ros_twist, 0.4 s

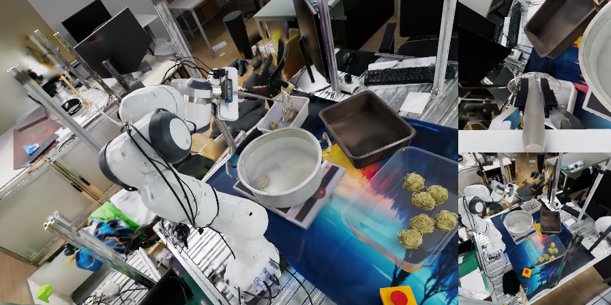R 423 289 367, 74 -31 -60, -68 -39 -63, 12. Camera -93 -518 1006, 26 70 -66, 69 -62 -38

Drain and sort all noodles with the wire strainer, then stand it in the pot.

twist: {linear: {x: 0.000, y: 0.000, z: 0.001}, angular: {x: 0.00, y: 0.00, z: 0.00}}
gripper: {position: 0.000}
